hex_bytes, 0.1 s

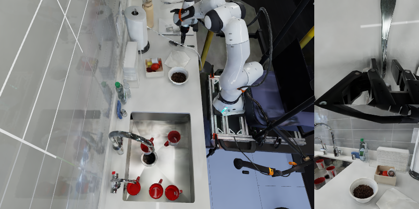R 211 1246 1197, -3 97 -22, -12 -22 -97, 26. Camera 1262, 0 89 45, 100 0 0

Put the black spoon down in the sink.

80380B7E9807808807BC7
